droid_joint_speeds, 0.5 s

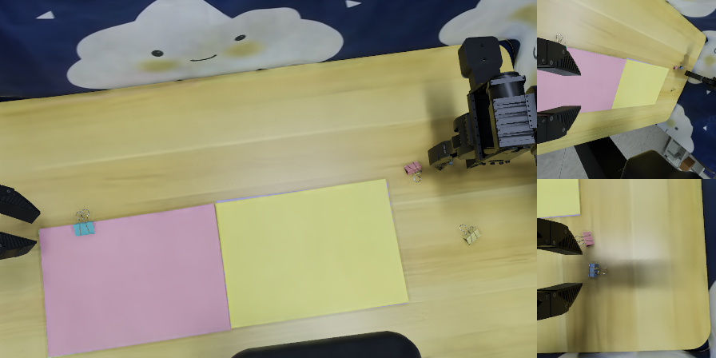R joints -53 -72 63 -108 -151 49 -73, 360 -311 62, 1 0 -100, -5 -100 0, 43. L joints 23 105 2 -95 61 6 -85, 312 339 195, -30 -71 -64, -90 -2 44, 45. Camera 156 25 1018, 22 -3 -98, -13 -99 0

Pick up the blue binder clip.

[0.04, 0.05, 0.04, 0.08, 0.06, -0.10, 0.05, 0.61, 0.00, 0.01, 0.00, 0.00, 0.01, -0.01, 0.00, 0.57]
